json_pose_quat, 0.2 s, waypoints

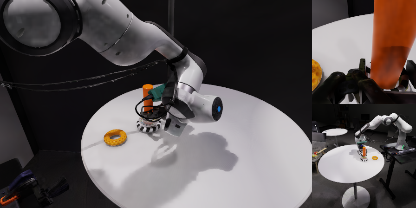R 664 65 73, 0 91 -42, 100 0 -1, 59. Camera 196 -497 521, 59 64 -49, 73 -68 -2
{"arm": {"position": [0.664, 0.065, 0.073], "rotation": [0.383, -0.596, -0.595, -0.379], "gripper": 0.059}}

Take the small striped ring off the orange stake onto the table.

{"arm": {"position": [0.663, 0.064, 0.092], "rotation": [0.383, -0.596, -0.597, -0.377], "gripper": 0.048}}
